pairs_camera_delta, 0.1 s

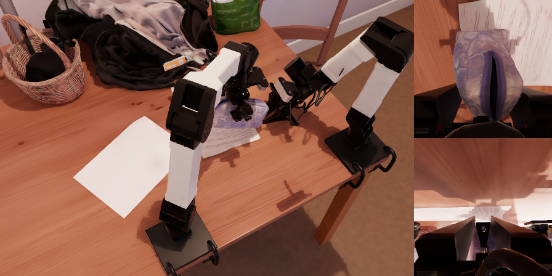R 181 -60 1387, -74 58 35, 34 77 -54, 21. L 80 -73 1285, 5 55 84, -34 -78 53, 52. Camera 1146, 0 -56 -83

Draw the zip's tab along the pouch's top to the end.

R: position x=+11 y=+2 z=+6 rotation rx=+3.0 ry=+8.5 rz=-5.0 grip=-3 | L: position x=-3 y=+5 z=+14 rotation rx=+4.4 ry=+7.7 rz=-4.6 grip=-41
